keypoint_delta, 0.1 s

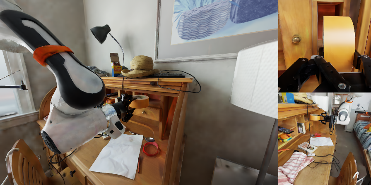R -23 151 469, 53 -1 85, -1 -100 0, 49. Camera 435, 0 19 98, 100 -1 0

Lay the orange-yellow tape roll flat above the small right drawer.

R524504531499461500501542500
